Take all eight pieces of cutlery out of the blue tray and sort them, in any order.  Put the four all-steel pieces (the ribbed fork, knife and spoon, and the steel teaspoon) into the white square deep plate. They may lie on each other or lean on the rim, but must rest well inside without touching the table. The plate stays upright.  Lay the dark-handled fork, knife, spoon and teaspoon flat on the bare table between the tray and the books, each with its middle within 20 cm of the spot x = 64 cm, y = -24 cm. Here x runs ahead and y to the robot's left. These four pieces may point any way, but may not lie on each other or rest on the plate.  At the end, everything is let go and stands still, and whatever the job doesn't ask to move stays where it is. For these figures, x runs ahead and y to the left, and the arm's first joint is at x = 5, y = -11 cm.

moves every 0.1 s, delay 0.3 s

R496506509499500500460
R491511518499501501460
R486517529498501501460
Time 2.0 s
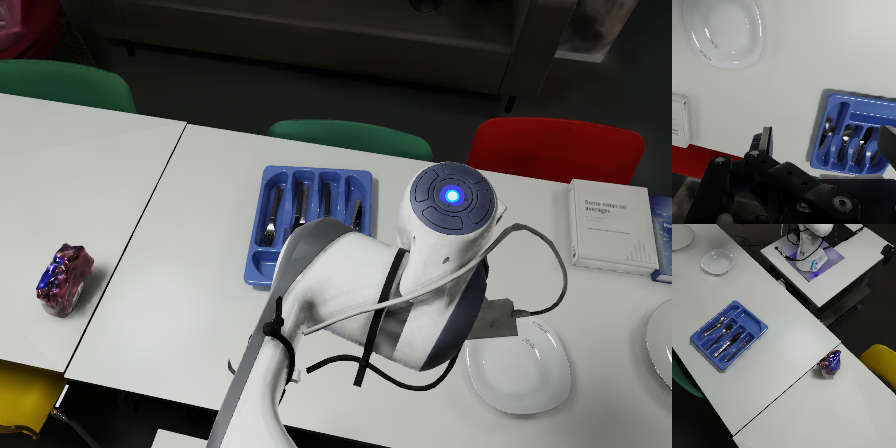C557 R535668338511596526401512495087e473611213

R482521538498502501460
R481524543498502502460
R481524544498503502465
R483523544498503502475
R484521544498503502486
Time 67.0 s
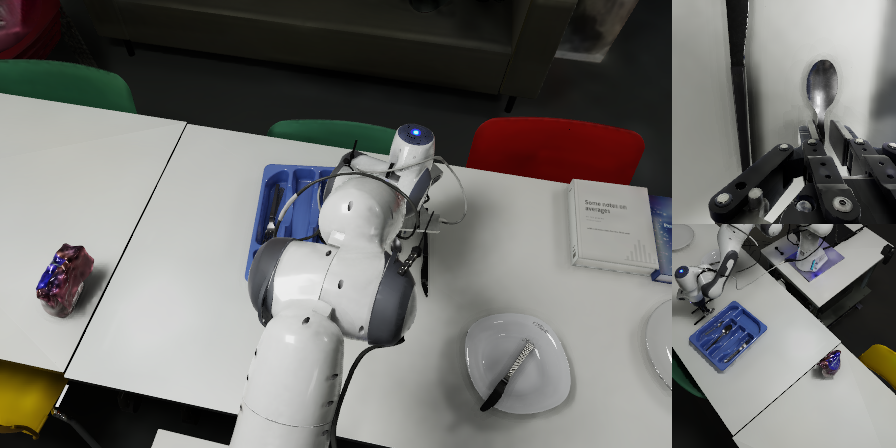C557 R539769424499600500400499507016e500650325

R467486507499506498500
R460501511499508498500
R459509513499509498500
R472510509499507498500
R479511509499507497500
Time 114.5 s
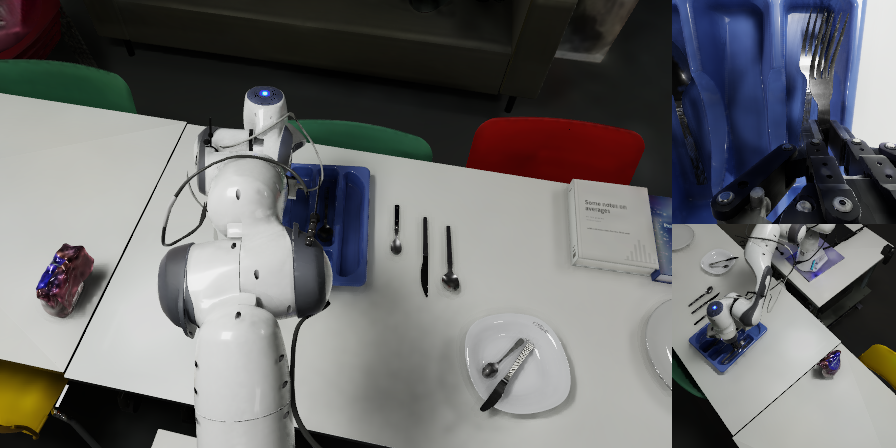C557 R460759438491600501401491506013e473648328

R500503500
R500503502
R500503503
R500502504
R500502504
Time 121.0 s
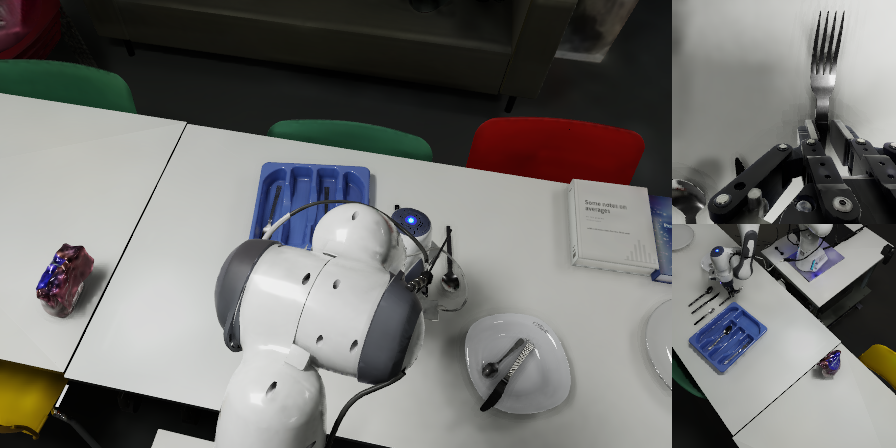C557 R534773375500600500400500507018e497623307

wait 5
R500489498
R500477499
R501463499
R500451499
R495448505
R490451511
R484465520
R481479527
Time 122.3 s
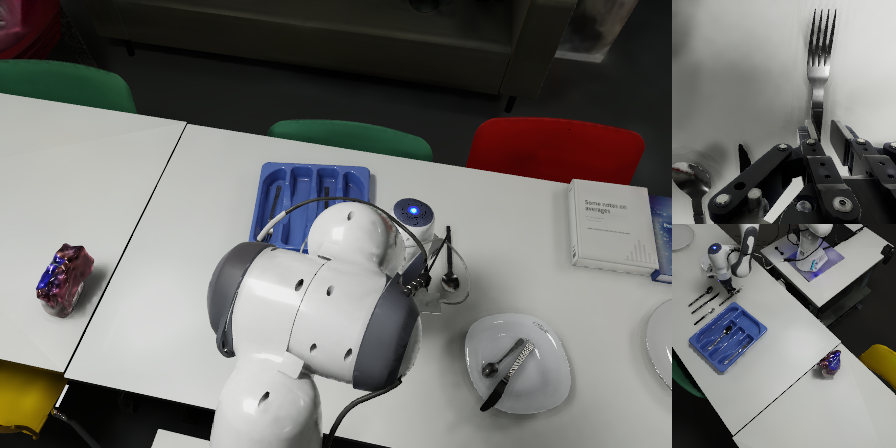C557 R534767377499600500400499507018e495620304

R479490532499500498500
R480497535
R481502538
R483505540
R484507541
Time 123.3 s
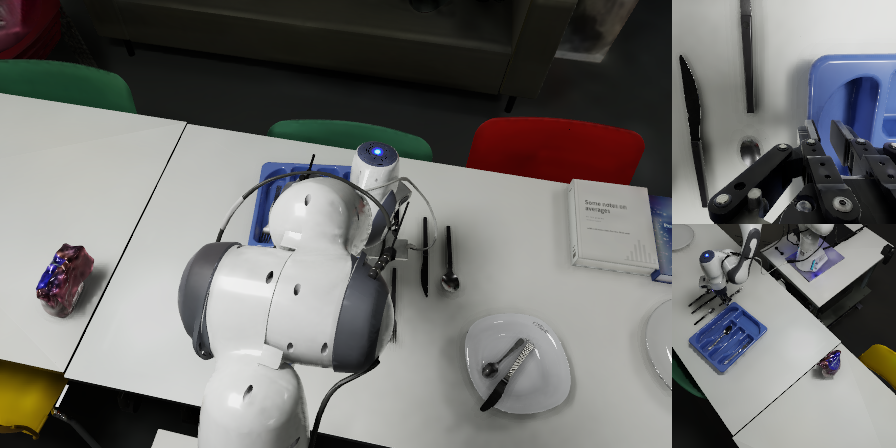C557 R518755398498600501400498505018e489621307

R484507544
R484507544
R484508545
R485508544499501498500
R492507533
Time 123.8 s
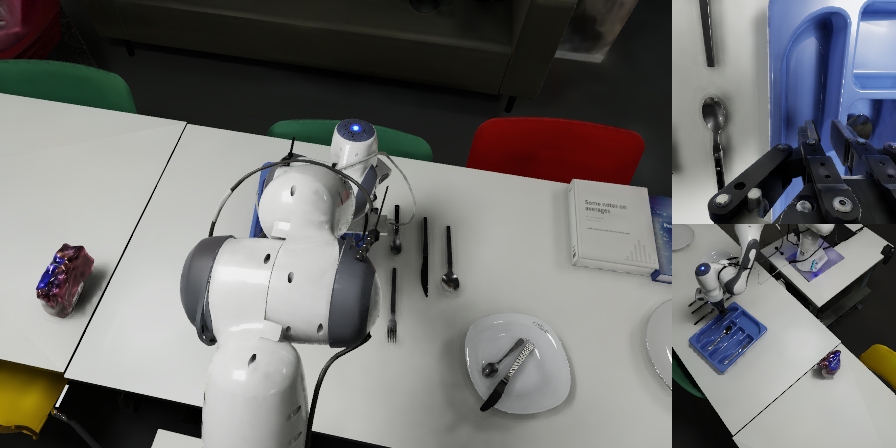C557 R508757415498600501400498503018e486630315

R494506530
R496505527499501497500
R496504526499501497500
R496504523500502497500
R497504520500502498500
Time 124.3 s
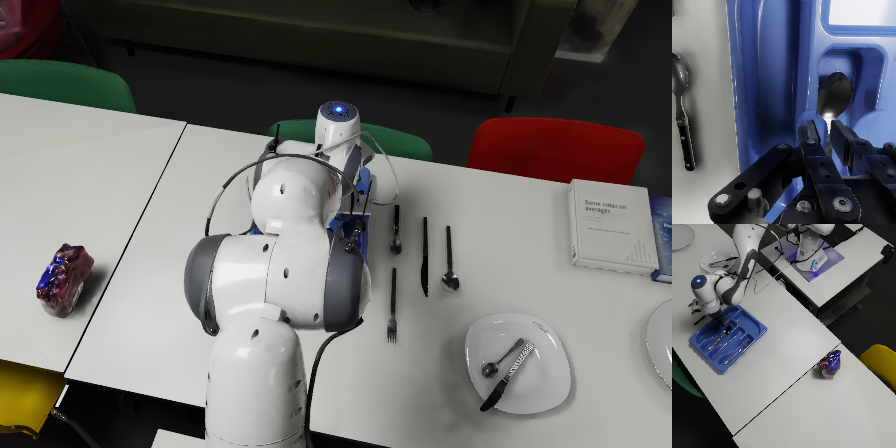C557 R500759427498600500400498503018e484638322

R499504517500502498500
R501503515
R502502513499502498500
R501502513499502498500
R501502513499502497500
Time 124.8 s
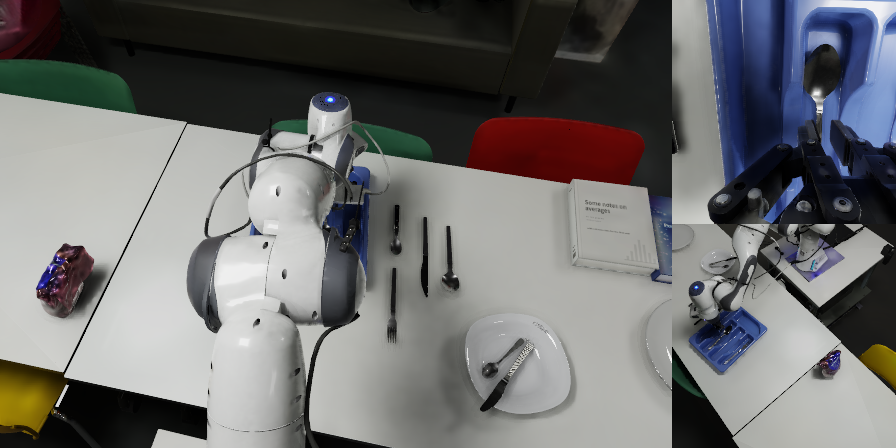C557 R497759433498600500400498502018e483644325

R501502511500502497500
R502503508500502497500
R504502505500502498500
R506502504500502498500
R506501503500502498500
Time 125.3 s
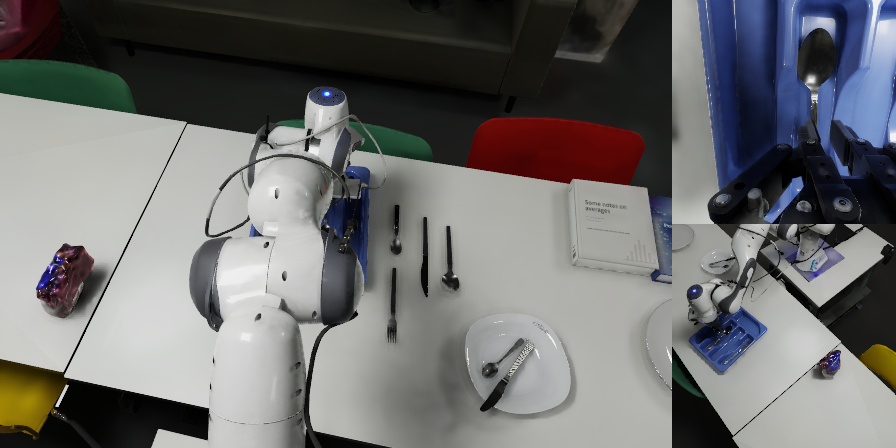C557 R495759437498600500400498502018e483647327

R506501502499502498500
R506501502
R504501502
R503501501
R501500500
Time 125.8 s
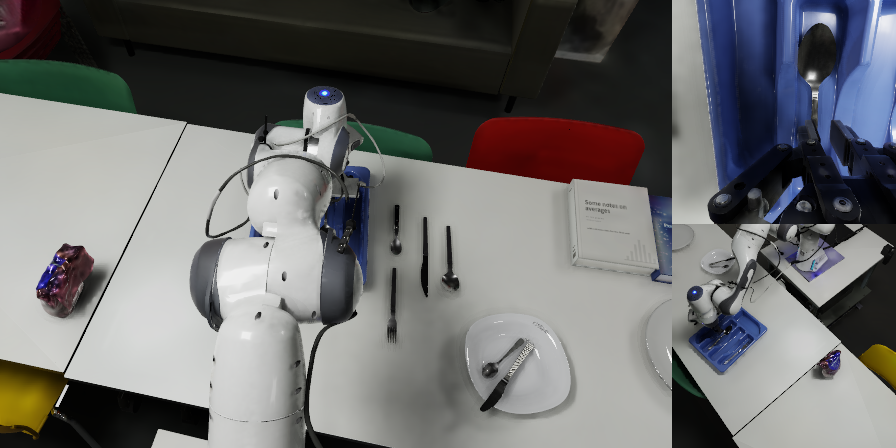C557 R496760437500600500400500502018e483648328

hold
hold
hold
hold
hold
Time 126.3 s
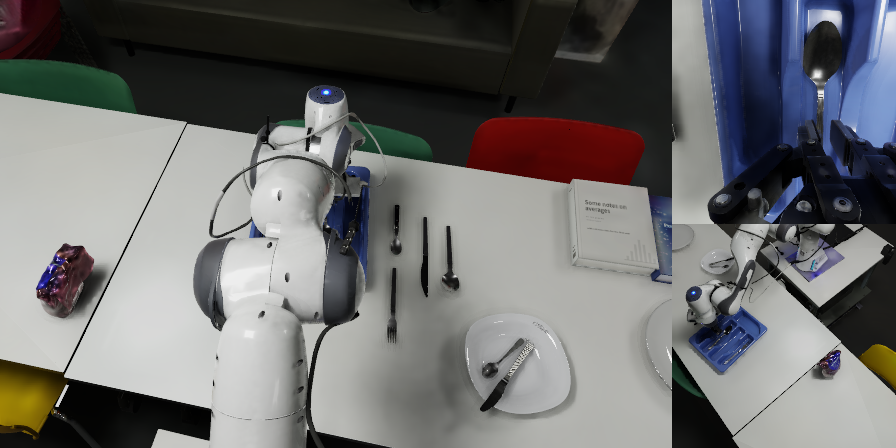C557 R497760438500600499400500504018e483649328

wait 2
R497508498
R494517496
R494528496
R496537497
R498537500
R500534503503500499500
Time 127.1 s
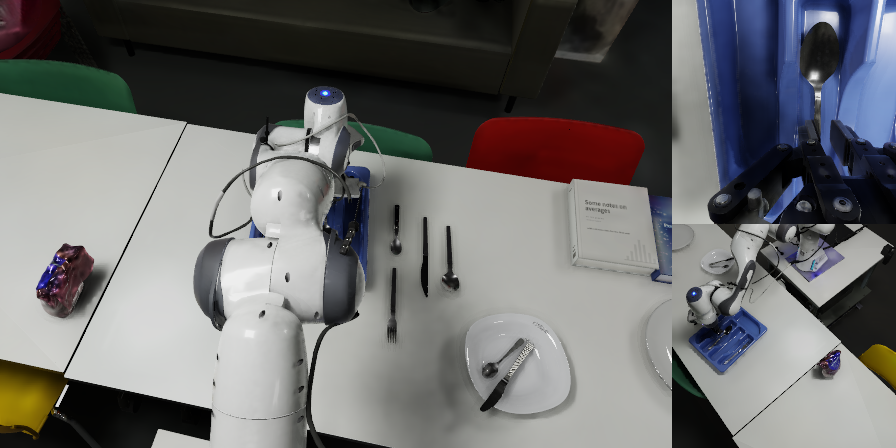C557 R496762437499600498400499503018e483650328

R500526505503500499500
R500518506503500499500
R500510507503500499500
R500505508504500499500
R500502508504500499500
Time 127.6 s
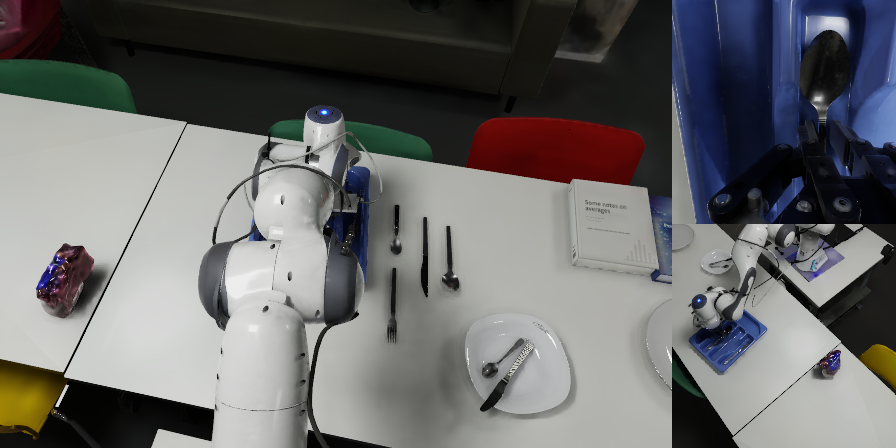C557 R495773435499600496400499503018e483655330

R500502508503500499500
R499502506503500499494
R499503506503500499494
R499503505502500499495
R500503503
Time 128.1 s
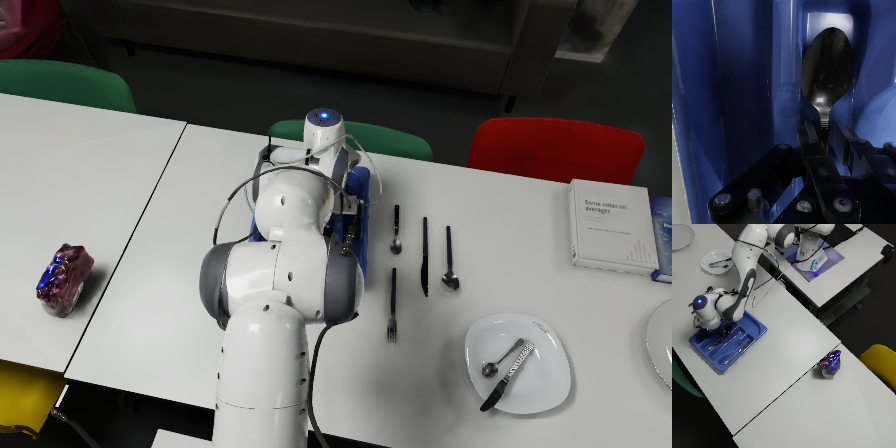C557 R495775436499600497400499503017e483656331

R500502501
hold
hold
hold
hold
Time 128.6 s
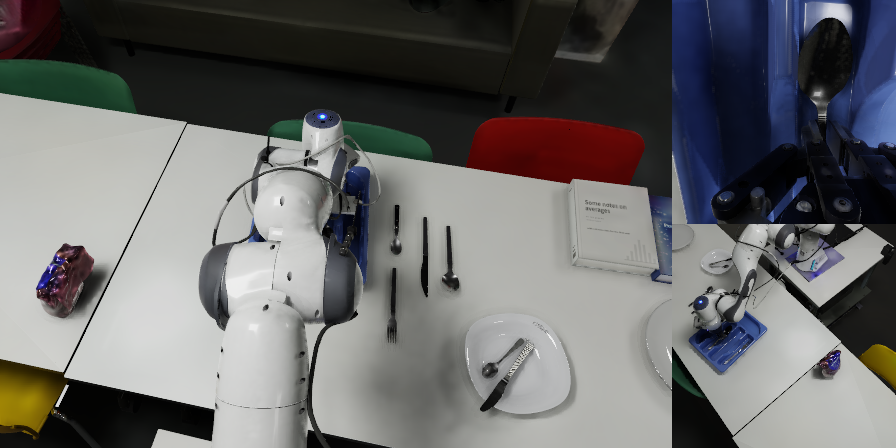C557 R494775437500600499400500503012e483657331

hold
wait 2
R501501500500500500488
R501501500500500500488
R501501500500500500491
R500501500500500500493
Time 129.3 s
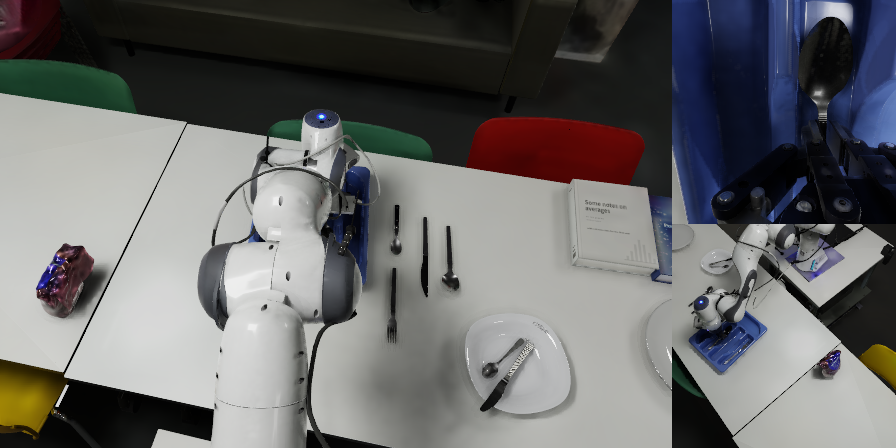C557 R495775437500600499400500503011e483657331

R500501500500500500493
R500501500500500500493
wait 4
R500498500
R500496500
R500486500
R500476500
R500463499
R499452498
R498447495
R497447491
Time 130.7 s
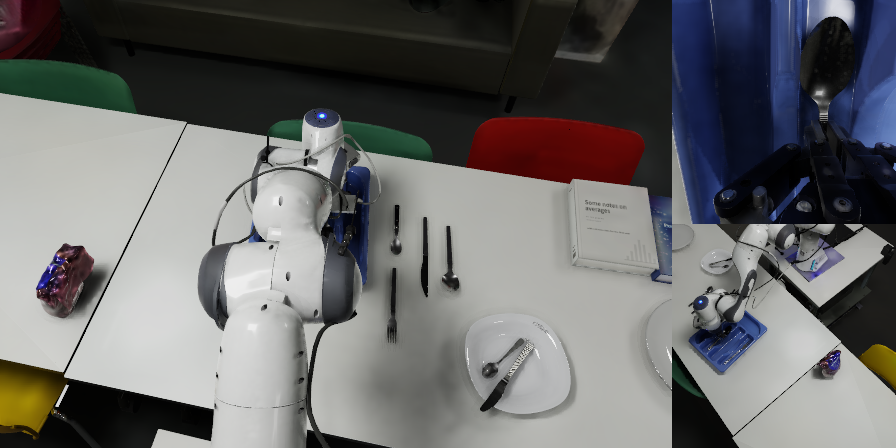C557 R495774438501600500400501503007e483656331

R497459488497500501493
R497472486497500501493
R497482485497500501493
R497488485497500501493
R497489485497500501493
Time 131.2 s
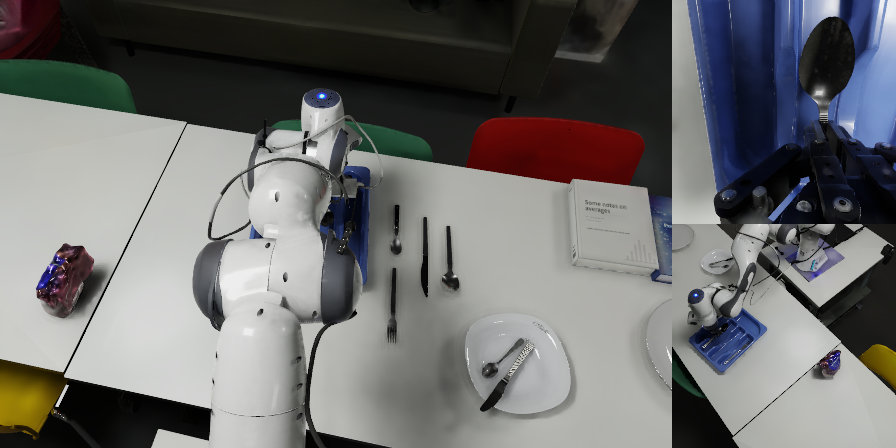C557 R496762441501600502400501503007e482651329

R497487486497500501493
R497487487
R498488490
R498492494
R498498497
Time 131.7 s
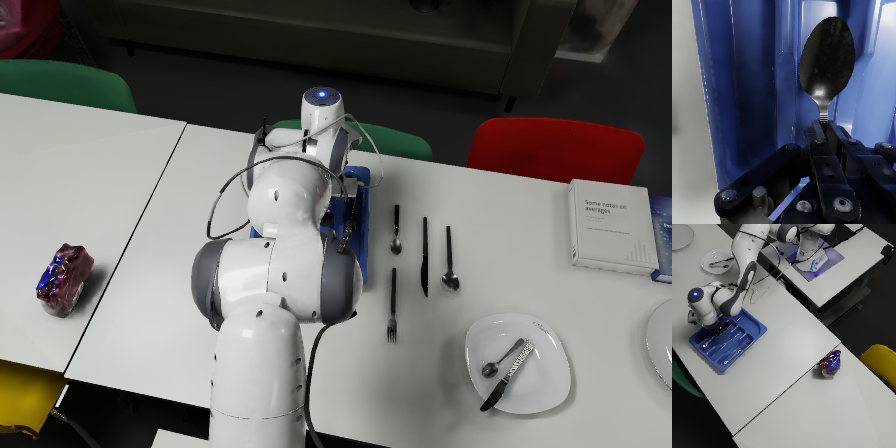C557 R495760439501600501400501504007e482649328

R499502499
R499504501
R499504503
R499502504
R500502505
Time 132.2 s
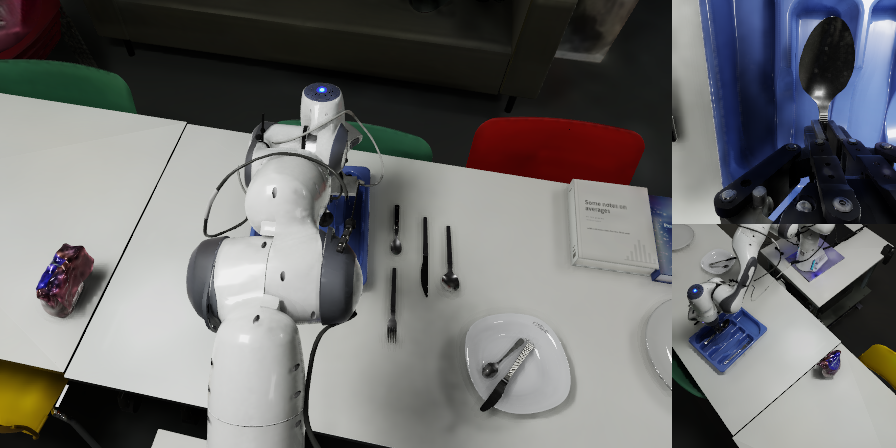C557 R495757436500600499400500504007e482646327

R500502505
R500502505
R500502505
R501502505
R501502505
R501502505
R501502504
R501502503
R501501502
hold
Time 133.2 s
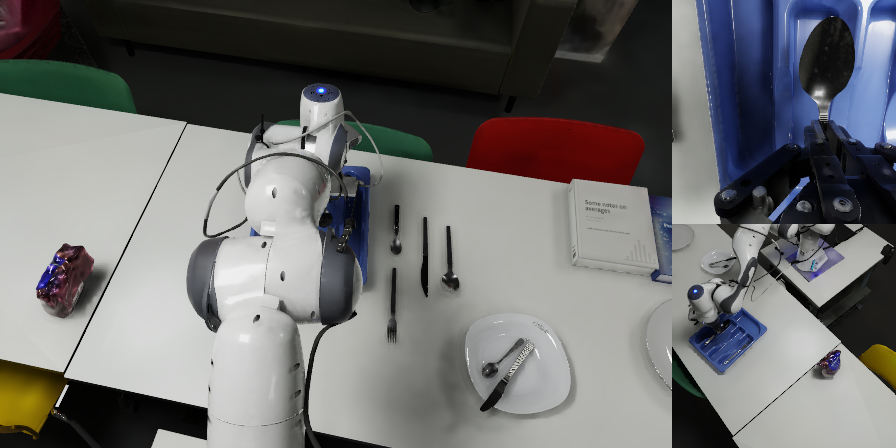C557 R495758436500600499400500503007e482646327

hold
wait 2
R509499491500502500493
R517499483501503500493
R527498473502505499493
R532496463501506499493
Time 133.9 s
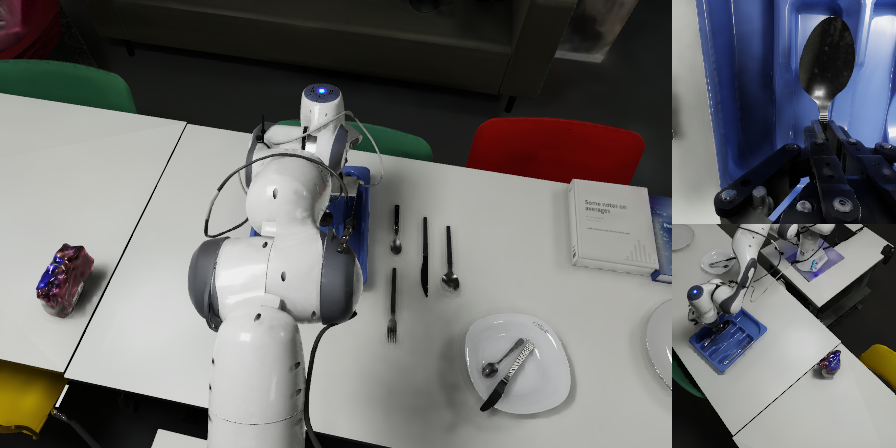C557 R495758437500600500400500504007e483647327

R534492455501507499493
R534489451501507499493
R532488449501507500493
R531488448501507500493
R530488448502507500493
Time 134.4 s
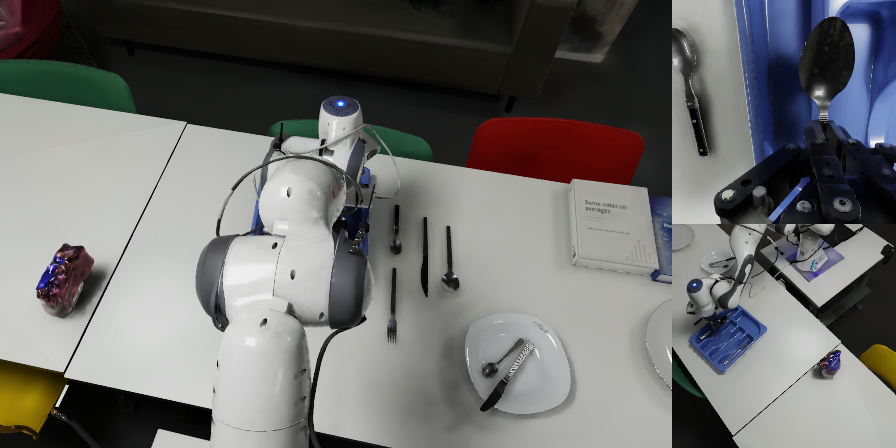C557 R506760432502600503401501510007e486643325

R529489448502506500493
R529489448502506500493
R528490449502506501493
R529490450502506501493
R529490450502506501493
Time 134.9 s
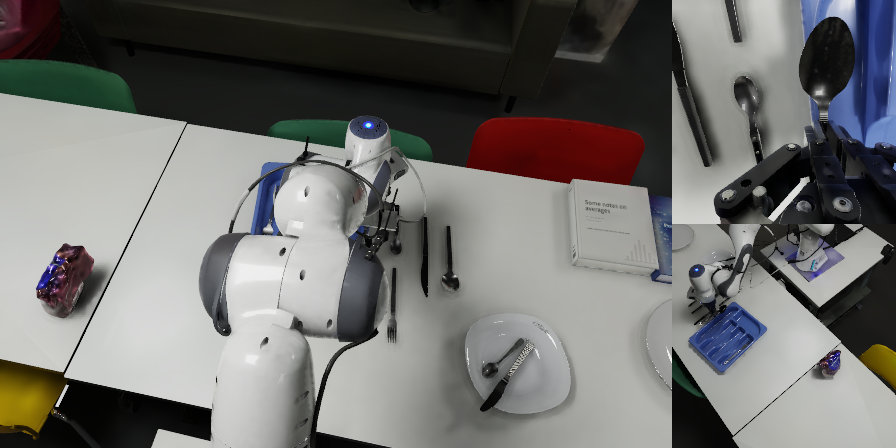C557 R521759420504600505402503519007e490634319

R529489450502506501493
R528489451502506500493
R528489452503506500493
R527490452503505500493
R527490452503505501493
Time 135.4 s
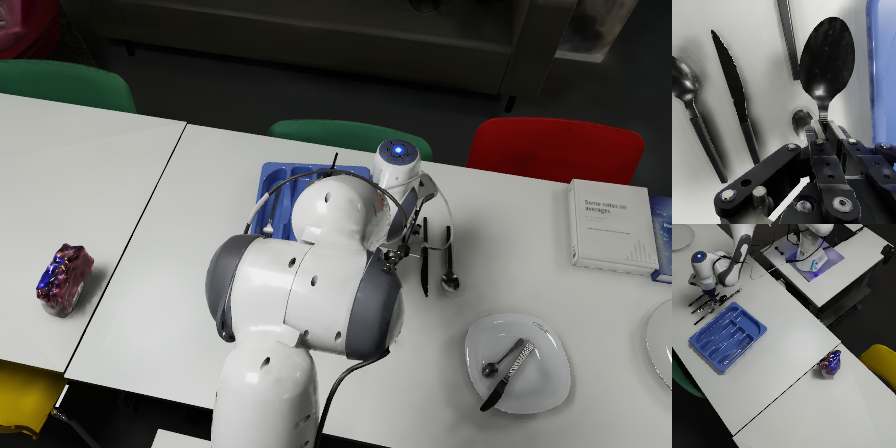C557 R535758407506600507404503528007e493628313

R528490452502506501493
R528490453502506501493
R528490454503506500493
R527490454503505500493
R527491454503505500493
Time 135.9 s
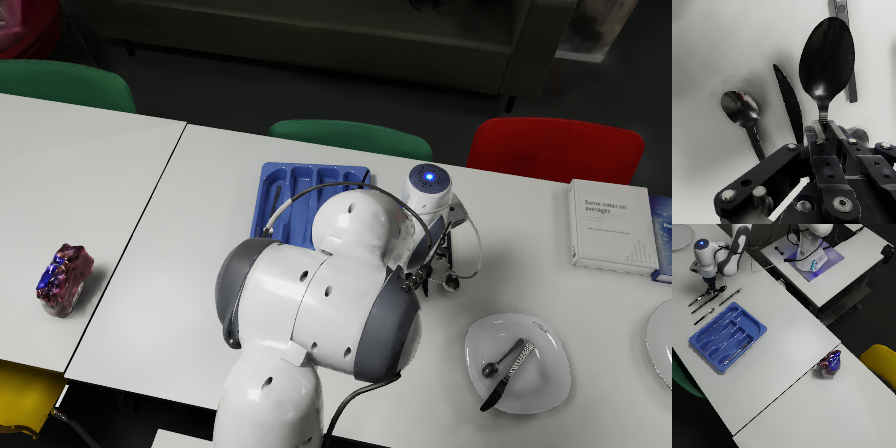C557 R549758394507599510407504536007e497623307

R527490454503506500493
R527490455503506500493
R527490455503506500493
R526491456503506500493
R526491456503506500493
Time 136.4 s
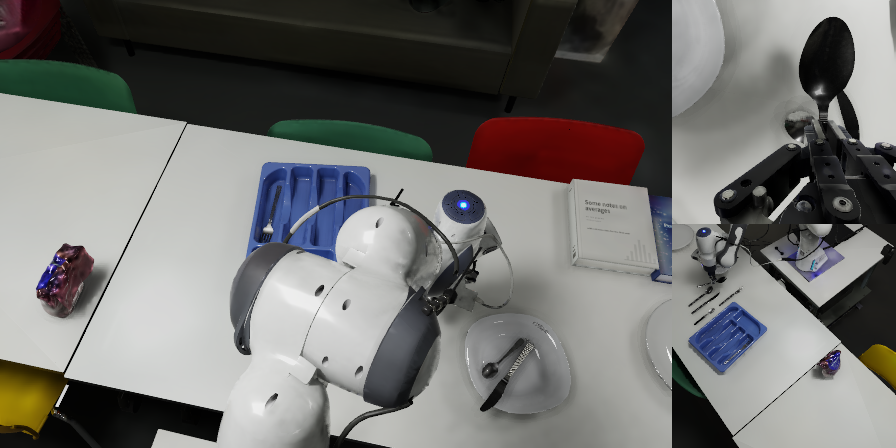C557 R563757381510599512410504544007e501621302

R526491456503505500493
R526491457503505500493
R526491457503505500493
R526491458503506500493
R526491458503506500493
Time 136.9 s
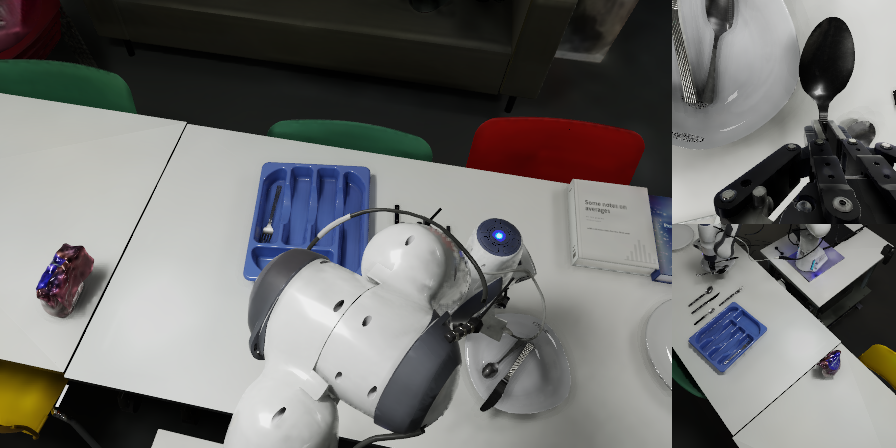C557 R577756369512598514415503552007e506619298

R525491459503506500493
R525491459503505500493
R525491460504505500493
R525491461504505500493
R525494462504506499493
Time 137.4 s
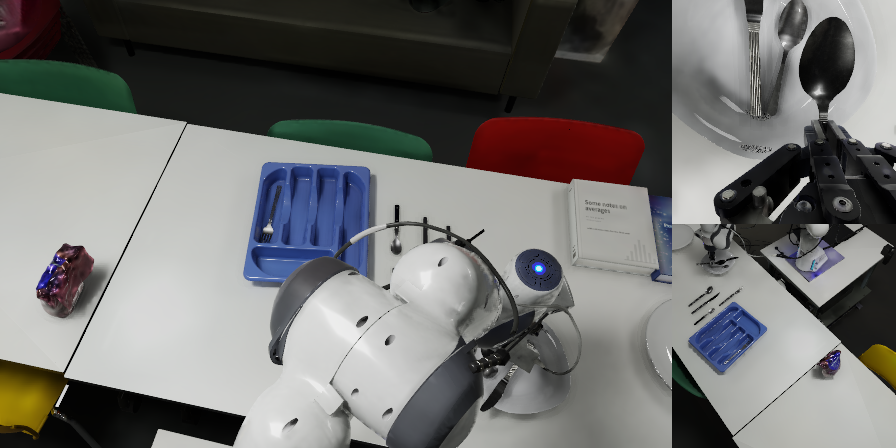C557 R591755356514598516419502559007e511619294

R525496464504506499493
R517508473503504500493
R510518482
R504524490
R501526496
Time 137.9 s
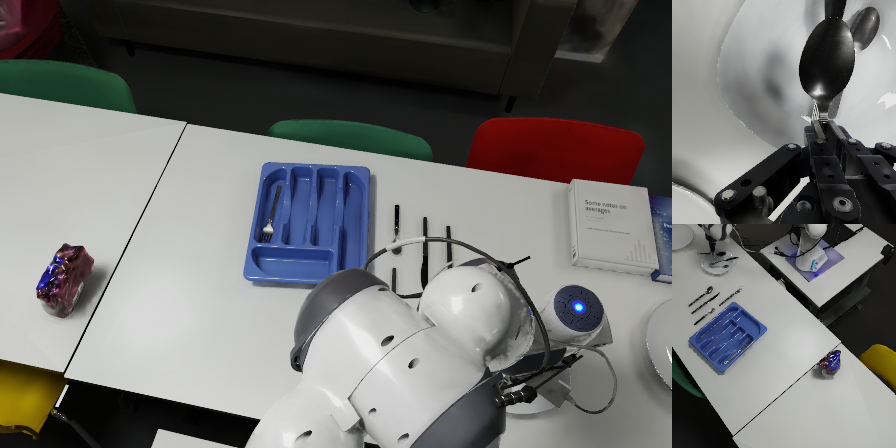C557 R603754342517597518425501566007e516619289

R500524499
R501520500
R501515499
R501512498
R501508498
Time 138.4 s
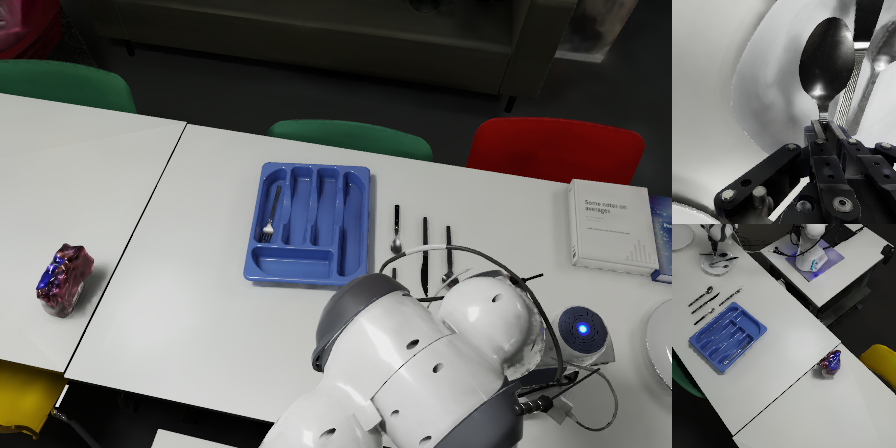C557 R605762339516597518426500567007e520622290

R501507498
R501508498
R500509497
R500507497
R500505497
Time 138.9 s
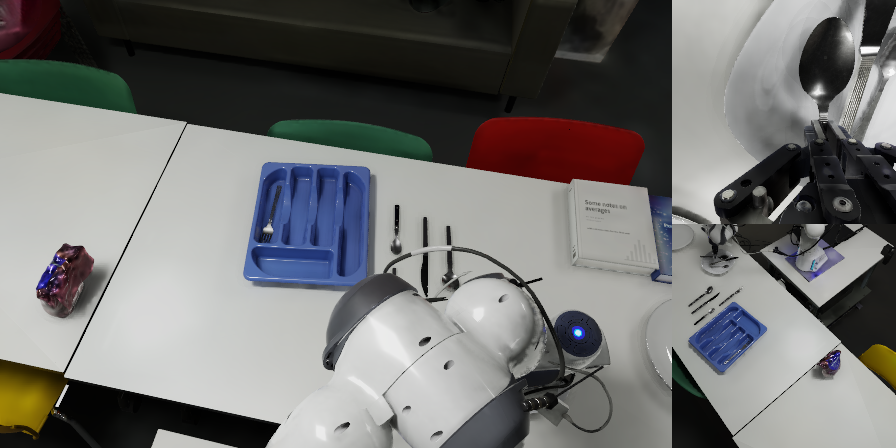C557 R605766339516597518426500567007e523625291

R500502497
R500500498
R500500497
R500500497
R499500498500500499514
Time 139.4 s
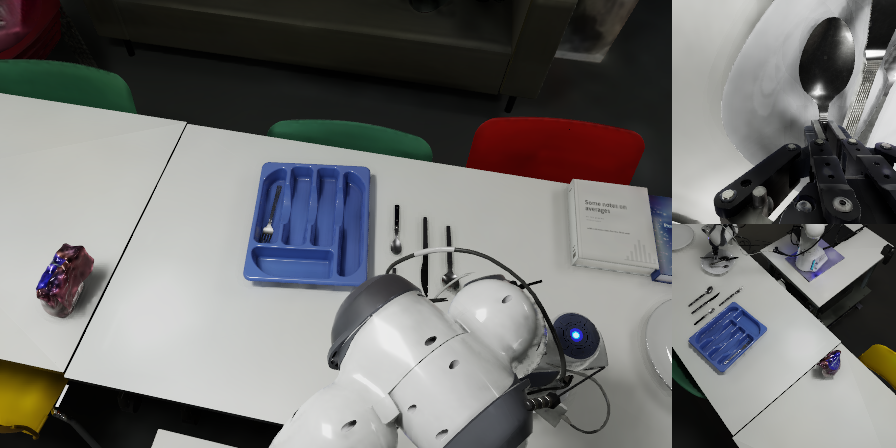C557 R605768339516597518426500567007e524626291

R499500498500500499511
R498500499500500500511
R497501499
R497501498
R497501498
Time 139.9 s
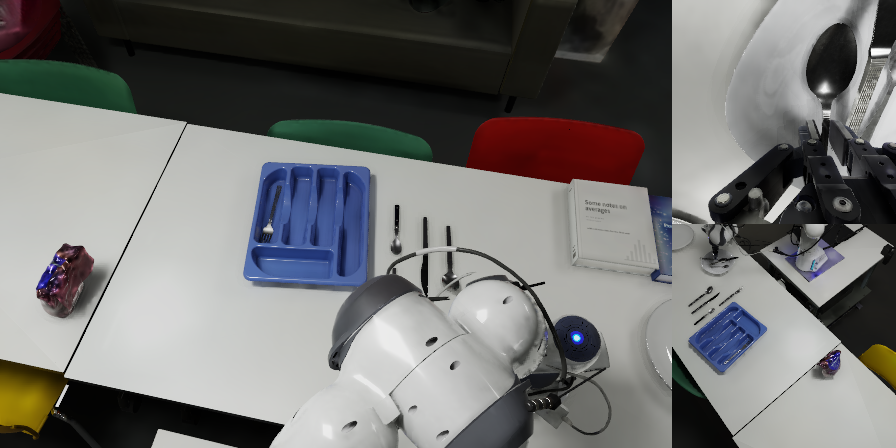C557 R606768339517597519425500567017e524626291

R498500499
hold
hold
hold
hold
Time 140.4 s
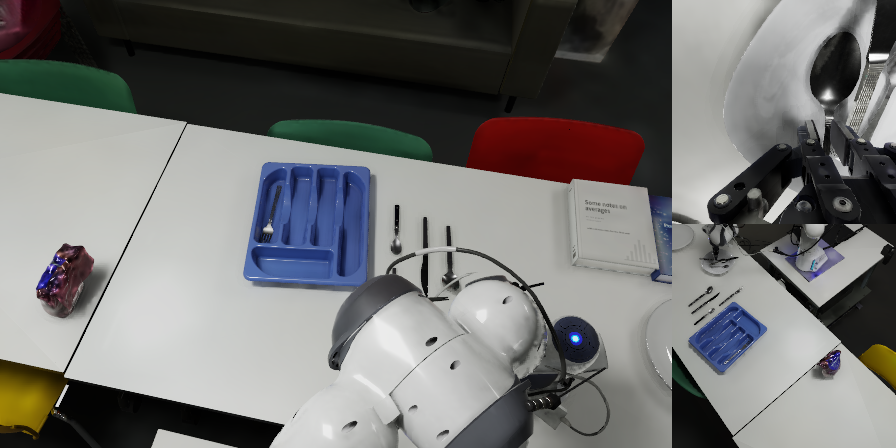C557 R605768338517597519425500567019e524626291

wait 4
R500487500
R500475500
R494464503
R486457506499499501500
R471466512498498502500
R460476517497497503500
R453487520496497504500
R452495520496497504500
R454498519495497504500
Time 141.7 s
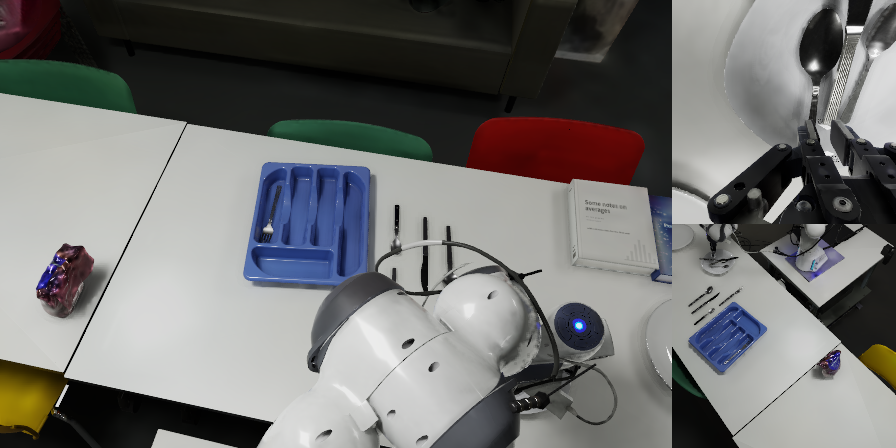C557 R604758342519596521424501565019e518621290

R456498518495497503500
R458497518495497503500
R458496519496497503500
R458496519496498503500
R458496519496498503500
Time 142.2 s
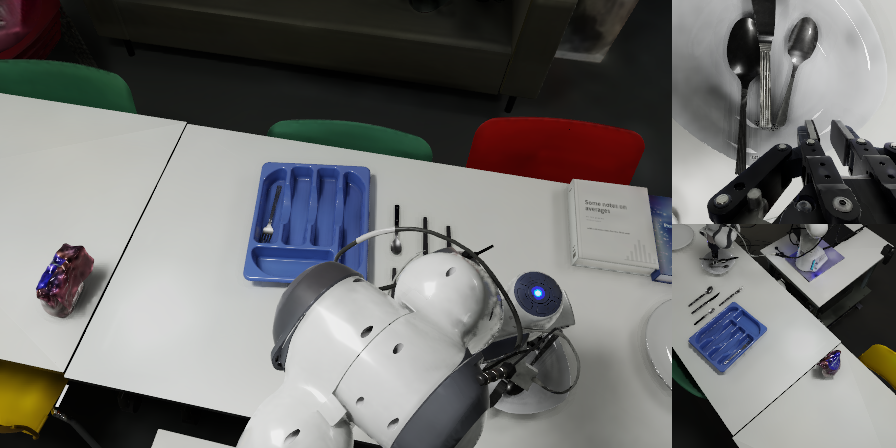C557 R588757353515597520420501560019e510618292

R459496518496498503500
R459496518495497503500
R459496518495497503500
R460496518495497502500
R460496519495497502500
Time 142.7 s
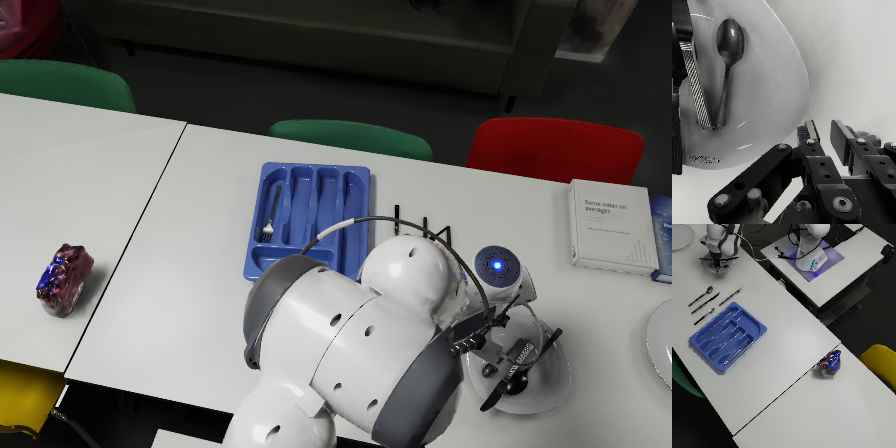C557 R572757363513597519416500555019e504616295

R461497518495498502500
R461498518495498502500
R462498519495498502500
R463498520495498502500
R464497521495497502500
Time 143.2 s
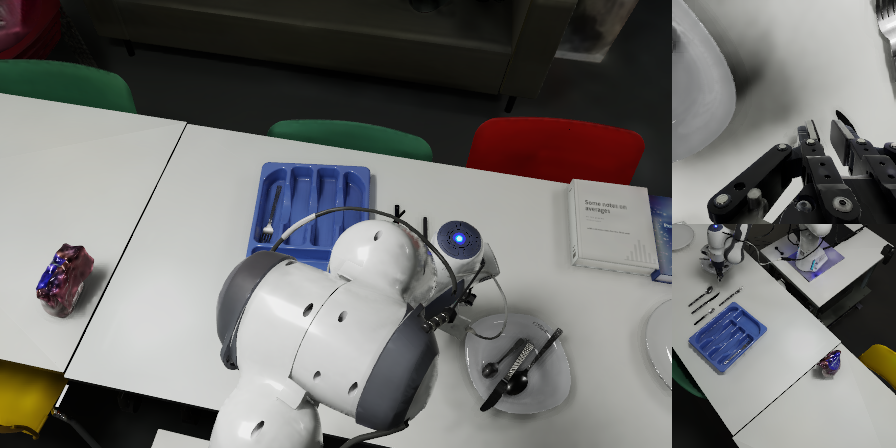C557 R557757373510598517413500549019e498616297

R465497523495497501500
R466498524495497501500
R465499525495498501500
R465501526495498501500
R466503527494498501500
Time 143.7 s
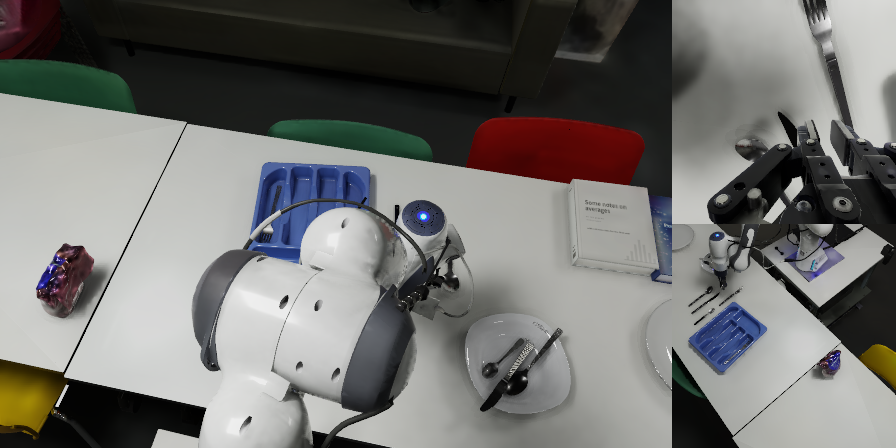C557 R541757382507599516410499543019e493616299

R466505527494497501500
R467507528494497500500
R467507529494497500500
R467508529494498500500
R467508529494498500500
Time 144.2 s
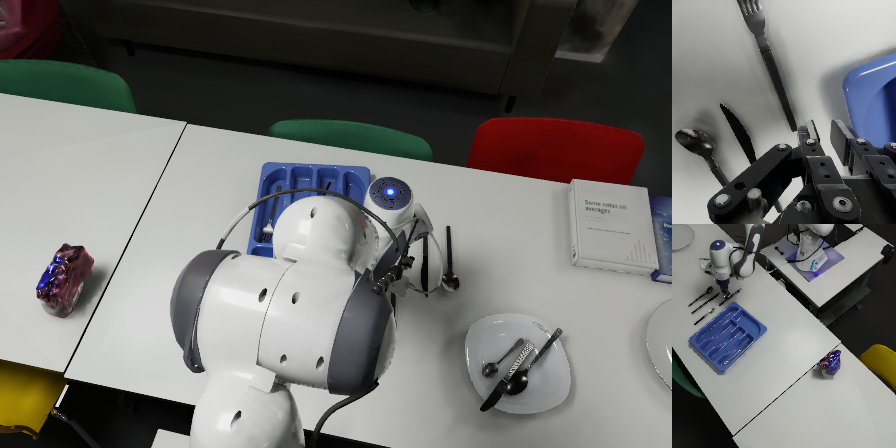C557 R526756391504599514407498538019e488617302

R467507530495498500500
R467507530495498499500
R467507530494497499500
R467508529494497499500
R467508530494497499500
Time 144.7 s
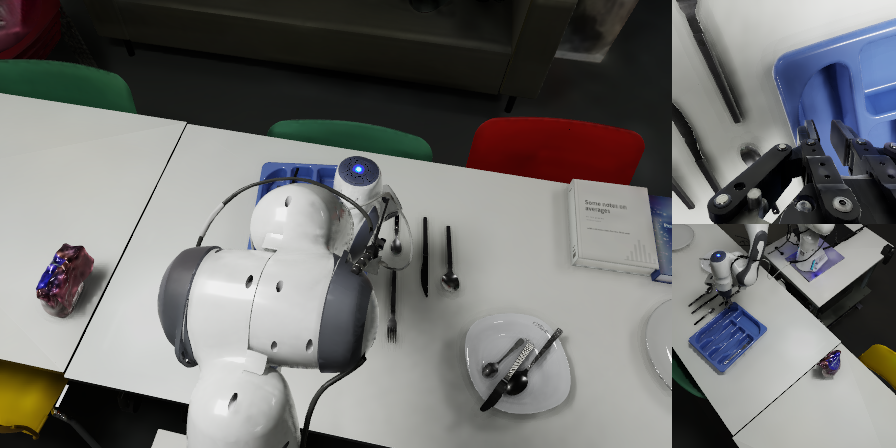C557 R511756401501599512405497532019e484620306

R468508530494498499500
R468508530494498499500
R468508531494498498500
R468508531495498498500
R468509531495497498500
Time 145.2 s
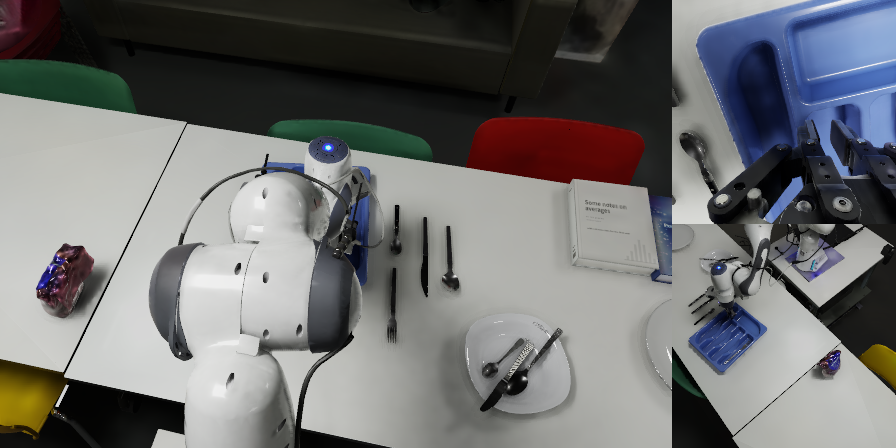C557 R496757411499600509403496526019e480624311

R468509531495497498500
R468509531494497498500
R468509531494498498500
R469509531495498497500
R479509524495499497500
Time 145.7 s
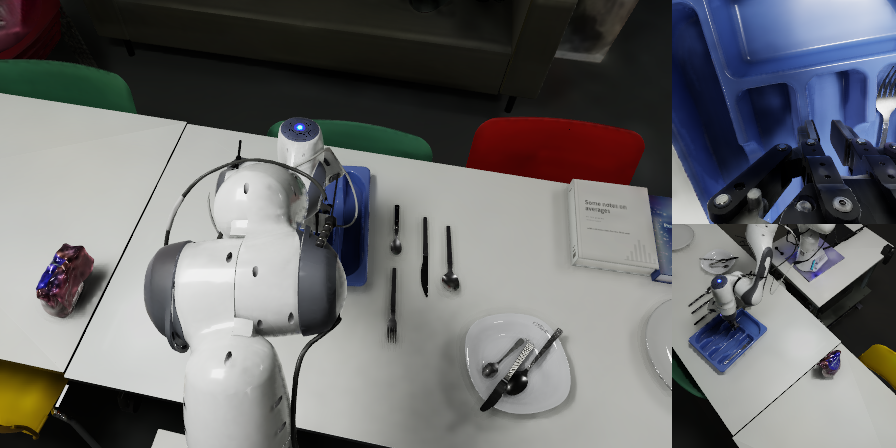C557 R481757421496600507402495519019e476630316

R482509521496499497500
R486508519496500497500
R487508518496500496500
R489507515496500496500
R490507513496501496500
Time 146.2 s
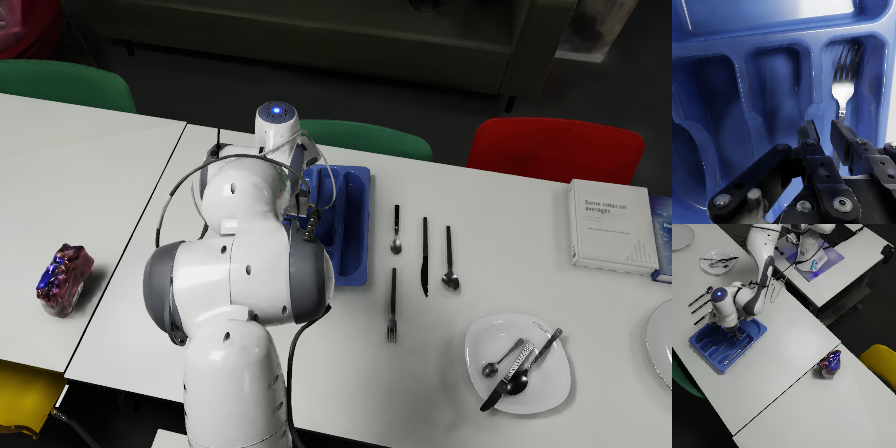C557 R469758429494600505401494515019e473637321

R492507511496501496500
R494507510496501496500
R496507509496501496500
R496507508496501496500
R496506507496501496500
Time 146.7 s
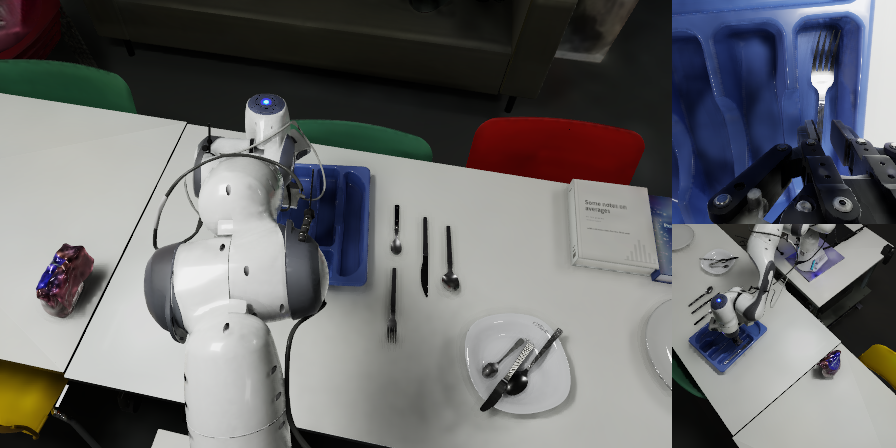C557 R463758434494600504401493512019e472641324

R497506506496501496500
R499506504497502496500
R501506503497502495500
R503506501497502495500
R503506500497502495500
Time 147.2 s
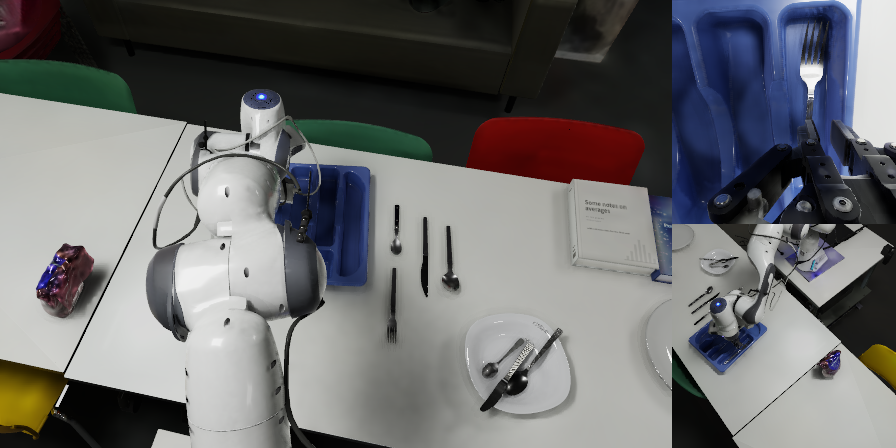C557 R460758436493600503401493511019e471644325

R503506500497502496500
R504505500497502496500
R503505501497502496500
R502504501498502497500
R502502501
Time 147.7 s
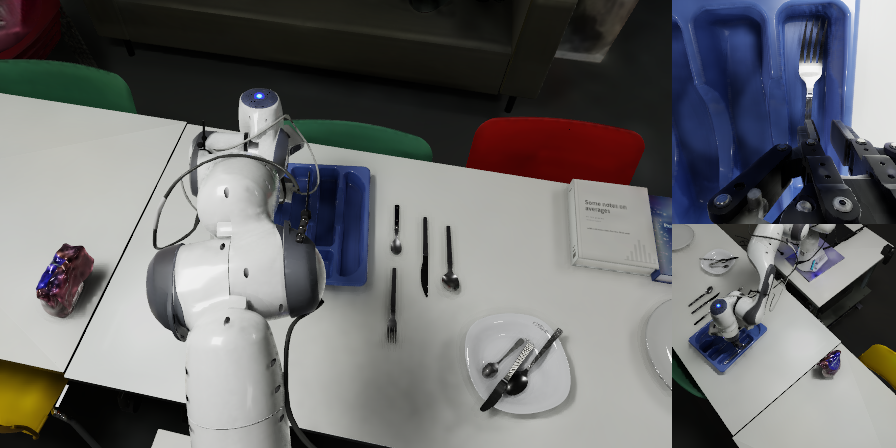C557 R460759436494600502401494511019e471645326

R502501501
R502499500
R502498499
R501498499
hold
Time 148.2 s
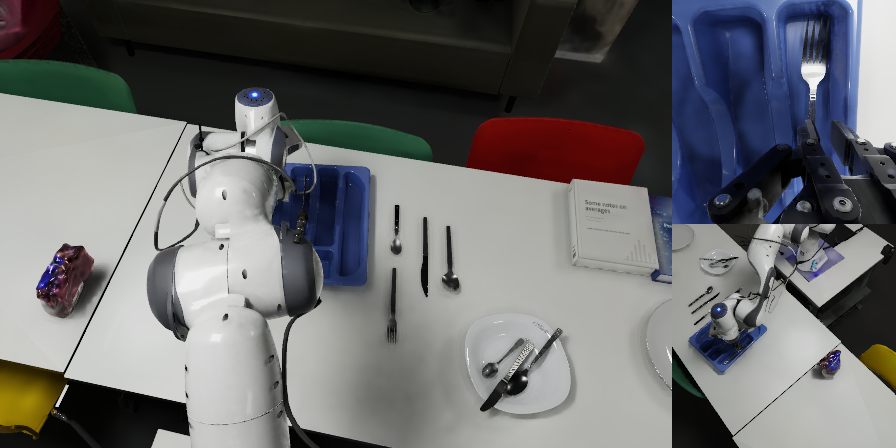C557 R461760437497600500401497513019e470648327

R499499498
R499499498
R499499498
R500499498
hold
R499509498
R499518498
R498530498500501500500
R498538500
R498538503
R498534506503502501500
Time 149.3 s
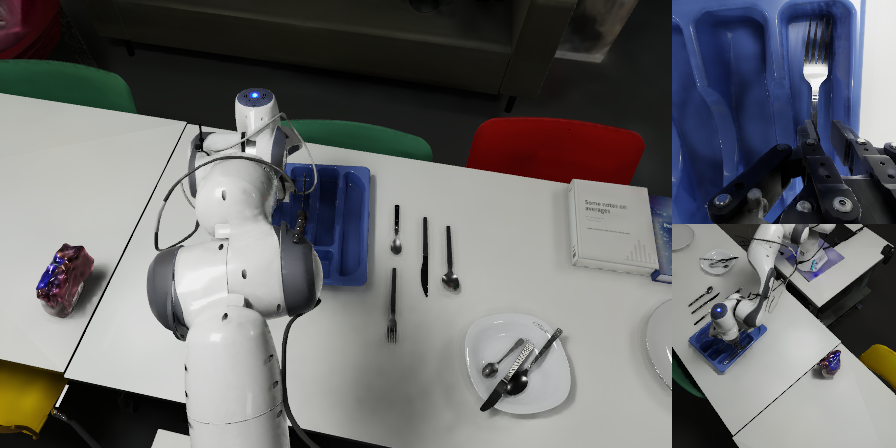C557 R461762436498600499401498513019e470648327

R498525508503502501500
R499519509503501501500
R498511510503501501500
R498507511504501501500
R498505511504501501500
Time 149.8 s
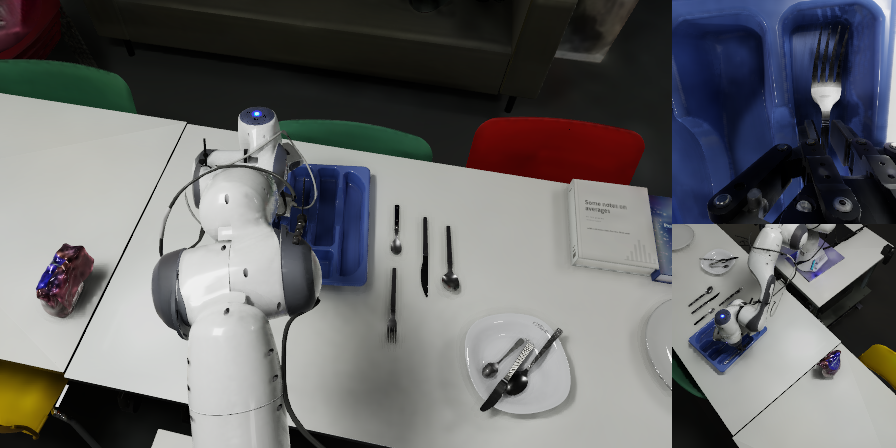C557 R461773434498600497401499514019e469653329

R498504510503501501500
R498505509503501501493
R498505509503501501493
R498505508503501501495
R498504505
